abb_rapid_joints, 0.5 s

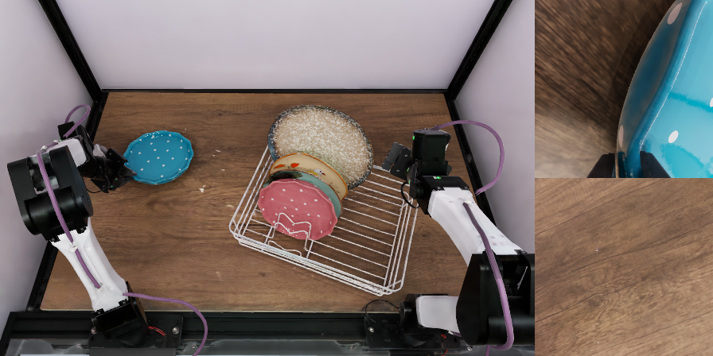R joints 0 73 44 -13 12 23, 365 -340 158, 72 -22 -66, -40 -90 -15, 88. L joints 23 116 74 -34 30 -29, 406 391 34, 38 -37 -85, 65 -55 53, 9. Camera -178 7 935, 54 1 -84, 0 -100 -1
T_ROB_R: MoveAbsJ [0.4,73.2,44.0,-12.9,12.4,22.6], vmax, fine, tool0;
T_ROB_R: g_MoveTo 87.8;
T_ROB_L: MoveAbsJ [23.3,116.2,73.6,-34.4,30.3,-29.0], vmax, fine, tool0;
T_ROB_L: g_MoveTo 9.2;

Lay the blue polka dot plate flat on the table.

T_ROB_L: MoveAbsJ [24.3,119.0,75.5,-28.5,32.9,-33.5], vmax, fine, tool0;
T_ROB_L: g_MoveTo 0.0;
